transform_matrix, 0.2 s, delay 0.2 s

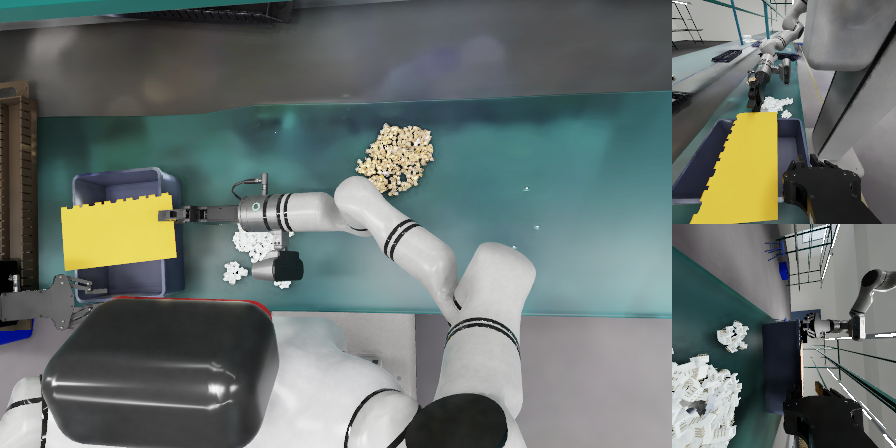R 219 192 99, 0 98 -21, 0 21 98, 34. L 85 327 96, 5 -72 -69, -100 -7 1, 18. Camera 155 -185 843, 7 15 -99, 0 -99 -15
right matrix: -1.000 0.001 -0.004 0.219 -0.004 0.210 0.978 0.192 0.002 0.978 -0.210 0.099; gripper: 0.034
left matrix: 0.055 -0.997 0.048 0.085 -0.692 -0.072 -0.719 0.327 0.720 0.006 -0.694 0.096; gripper: 0.018

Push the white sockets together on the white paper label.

right matrix: -0.999 0.009 0.044 0.239 0.045 0.207 0.977 0.134 0.000 0.978 -0.208 0.118; gripper: 0.036
left matrix: 0.194 -0.981 -0.003 0.090 -0.740 -0.144 -0.657 0.316 0.644 0.129 -0.754 0.122; gripper: 0.019
